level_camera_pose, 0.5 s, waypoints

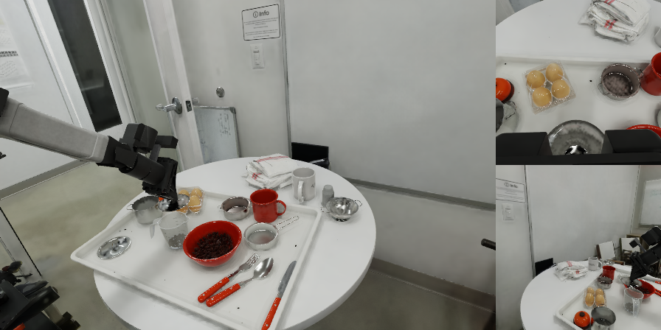R -267 400 670, 26 71 66, 93 1 -37, 13. Camera 560, -5 43 90, 99 12 0
R433600417526571566593501463013

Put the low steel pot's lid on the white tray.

R404601399514569571598501480000
